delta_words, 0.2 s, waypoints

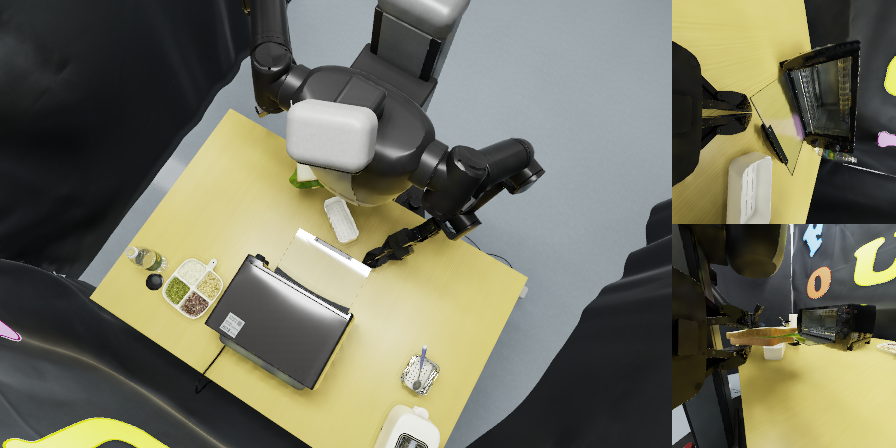R -61 1331 592, 41 23 -88, -10 97 21, 28. L 95 1431 240, -80 47 -37, -41 0 91, 0. Camera 1455, 0 97 25, 100 0 0

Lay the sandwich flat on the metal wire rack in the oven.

R up 3 near 2 tipaway 0 close 28 L left 2 up 3 near 5 tipnear 1 tipleft 1
